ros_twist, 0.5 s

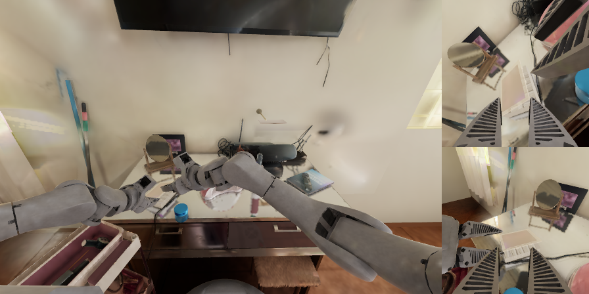R 360 236 152, 54 63 -56, 76 -64 1, 59. L 370 329 85, 79 -2 -61, -42 -74 -52, 57. Base. Camera -238 25 626, 89 0 -45, 0 -100 0

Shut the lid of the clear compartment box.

right_twist: {linear: {x: 0.000, y: 0.000, z: 0.000}, angular: {x: 0.00, y: 0.00, z: 0.00}}
right_gripper: {position: 0.060}
left_twist: {linear: {x: -0.020, y: 0.001, z: 0.044}, angular: {x: 0.01, y: 0.00, z: 0.00}}
left_gripper: {position: 0.060}
cmd_vel: {linear: {x: 0.000, y: 0.000}, angular: {z: 0.000}}
